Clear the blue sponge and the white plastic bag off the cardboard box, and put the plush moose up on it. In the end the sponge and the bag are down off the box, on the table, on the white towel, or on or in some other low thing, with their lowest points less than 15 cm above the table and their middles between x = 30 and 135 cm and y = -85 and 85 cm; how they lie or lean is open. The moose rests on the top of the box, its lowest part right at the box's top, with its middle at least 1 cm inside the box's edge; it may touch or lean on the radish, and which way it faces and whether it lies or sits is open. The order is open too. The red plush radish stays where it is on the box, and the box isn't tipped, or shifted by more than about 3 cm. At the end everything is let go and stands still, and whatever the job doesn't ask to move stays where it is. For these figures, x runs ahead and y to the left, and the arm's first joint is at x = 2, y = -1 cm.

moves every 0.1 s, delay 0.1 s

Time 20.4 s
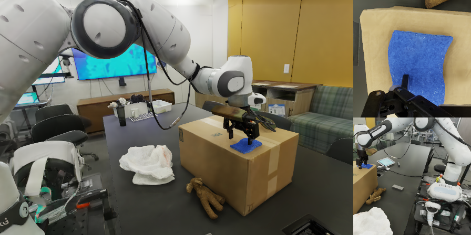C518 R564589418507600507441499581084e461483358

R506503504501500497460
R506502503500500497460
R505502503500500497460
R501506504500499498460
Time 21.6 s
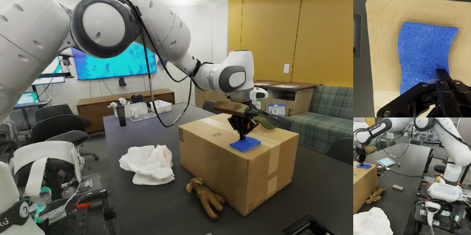C518 R567583419510599508441499581000e460482358

R484478493
R486486494
R487493494
R489497495
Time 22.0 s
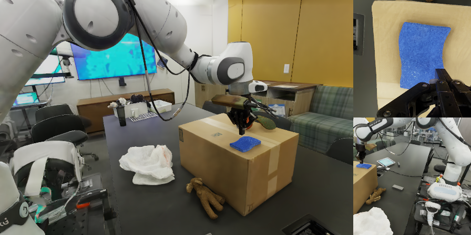C518 R566577419510599508440499580000e459479357

R490498496
R491497496
R492496497
R494496497
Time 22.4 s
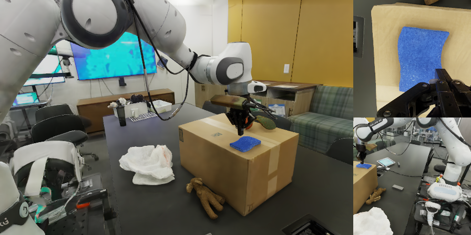C518 R564578419509599508440499580000e458478357

R497497498
hold
R502501500
R503502501
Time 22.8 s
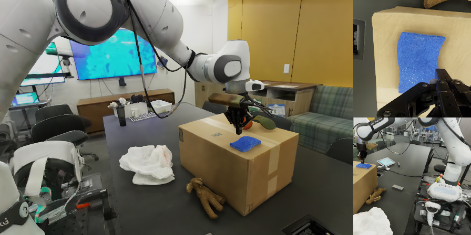C518 R562576418509599507441500581000e456475356

R503502501
R504502502
R504502502
R503502502
R503502502
